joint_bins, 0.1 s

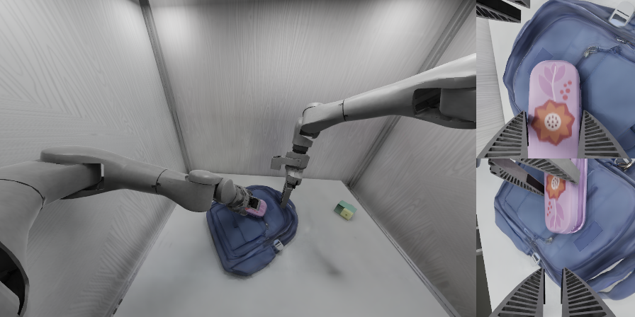R joints 65 -38 -133 -93 64 -49 60, 433 -176 178, -29 17 -94, 90 -28 -33, 25. L joints -28 44 105 -142 -13 70 -19, 467 -22 131, 48 -32 -82, -76 33 -57, 83. Base. Camera 45 26 675, 83 0 -55, -1 -100 0

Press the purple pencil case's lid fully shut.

128 128 128 128 128 128 128 58 124 127 126 135 123 123 119 164 128 128 128
